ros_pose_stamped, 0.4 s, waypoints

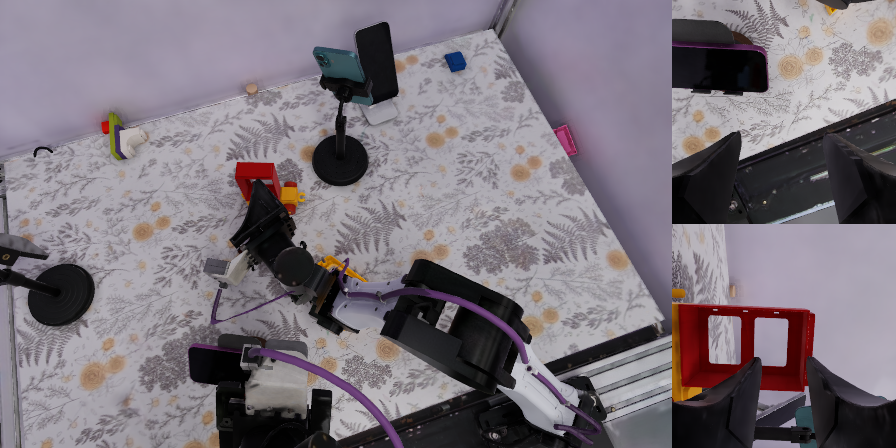R 479 29 110, 93 35 -4, 2 5 100, 36. L 136 70 205, 56 -22 -80, -38 -93 -1, 61. Camera 149 -6 782, 33 -10 -94, -30 -95 0
right_pose: {position: {x: 0.4791, y: 0.0290, z: 0.1103}, orientation: {x: 0.397, y: 0.600, z: 0.564, w: 0.405}}
right_gripper: {position: 0.0361}
left_pose: {position: {x: 0.1356, y: 0.0696, z: 0.2045}, orientation: {x: 0.931, y: -0.182, z: 0.312, w: 0.057}}
left_gripper: {position: 0.0610}

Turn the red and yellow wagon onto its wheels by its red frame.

right_pose: {position: {x: 0.4498, y: 0.0215, z: 0.1478}, orientation: {x: 0.397, y: 0.581, z: 0.582, w: 0.408}}
right_gripper: {position: 0.0364}
left_pose: {position: {x: 0.1356, y: 0.0697, z: 0.2046}, orientation: {x: 0.931, y: -0.183, z: 0.312, w: 0.056}}
left_gripper: {position: 0.0609}
